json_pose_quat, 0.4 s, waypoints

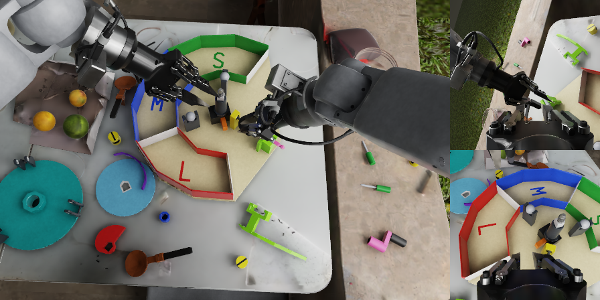R 475 -51 142, 18 50 -85, 96 -29 3, 20. L 464 14 281, -8 -74 -67, -31 66 -69, 27. Camera 122 -27 896, 37 1 -93, 4 -100 0
{"right": {"position": [0.475, -0.051, 0.142], "rotation": [0.153, -0.768, -0.577, -0.231], "gripper": 0.020}, "left": {"position": [0.464, 0.014, 0.281], "rotation": [0.100, 0.126, -0.905, 0.395], "gripper": 0.027}}

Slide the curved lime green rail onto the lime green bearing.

{"right": {"position": [0.400, -0.021, 0.100], "rotation": [0.241, -0.568, -0.780, -0.108], "gripper": 0.019}}
